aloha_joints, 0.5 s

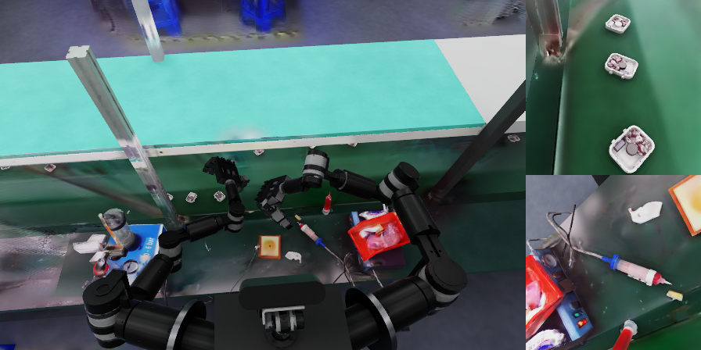R joints -12 71 20 -82 58 79 16, 374 -81 255, -45 -65 -62, -80 -1 59, 114, tips -112 -40 144, -161 -174 131, -137 -196 130, -109 -214 123. L joints 32 85 4 -42 11 70 -69, 626 179 96, -31 45 -84, 74 67 9, 114, tips -111 42 144, -162 175 129, -137 198 129, -110 216 121. Camera -154 39 1380, 55 -3 -84, -8 -100 -1
[0.563, 1.484, 0.069, -0.729, 0.199, 1.219, -1.209, 1.00, -0.111, 0.042, 0.144, -0.162, 0.175, 0.129, -0.137, 0.198, 0.129, -0.110, 0.216, 0.121, -0.206, 1.248, 0.346, -1.435, 1.020, 1.386, 0.282, 1.00, -0.112, -0.040, 0.144, -0.161, -0.174, 0.131, -0.137, -0.196, 0.130, -0.109, -0.214, 0.123]

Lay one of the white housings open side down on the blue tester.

[0.598, 1.558, 0.150, -0.488, 0.201, 1.071, -1.326, 0.63, -0.112, 0.054, 0.138, -0.128, 0.137, 0.137, -0.103, 0.157, 0.138, -0.079, 0.176, 0.130, -0.209, 1.254, 0.345, -1.432, 1.016, 1.387, 0.282, 0.35, -0.112, -0.064, 0.132, -0.107, -0.110, 0.132, -0.084, -0.129, 0.133, -0.060, -0.147, 0.125]
